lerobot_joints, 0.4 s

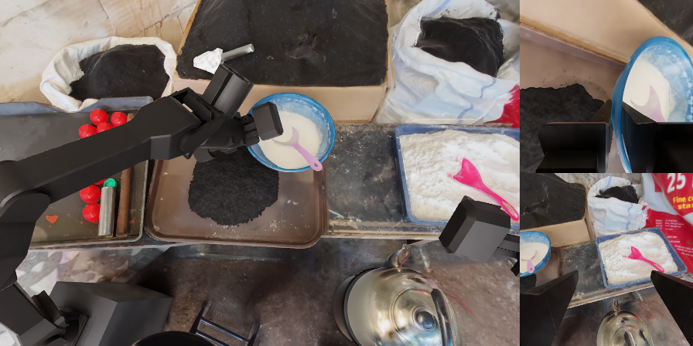R joints 0 70 73 -44 -1 0, 353 -302 270, 75 3 -66, 4 -100 -1, 85. L joints -27 116 89 -30 0 -55, 460 79 94, 50 -26 -83, 35 -82 46, 5. Camera 176 -31 628, 36 11 -92, 29 -96 0
{"right_j1.pos": 0.4, "right_j2.pos": 70.1, "right_j3.pos": 73.1, "right_j4.pos": -44.2, "right_j5.pos": -1.4, "right_j6.pos": -0.4, "right_grip.pos": 99, "left_j1.pos": -26.5, "left_j2.pos": 115.6, "left_j3.pos": 89.3, "left_j4.pos": -29.5, "left_j5.pos": 0.2, "left_j6.pos": -54.7, "left_grip.pos": 6}

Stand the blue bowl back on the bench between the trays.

{"right_j1.pos": 0.4, "right_j2.pos": 70.1, "right_j3.pos": 73.1, "right_j4.pos": -44.1, "right_j5.pos": -1.4, "right_j6.pos": -0.4, "right_grip.pos": 100, "left_j1.pos": -26.5, "left_j2.pos": 115.5, "left_j3.pos": 89.4, "left_j4.pos": -29.3, "left_j5.pos": 0.4, "left_j6.pos": -54.9, "left_grip.pos": 0}
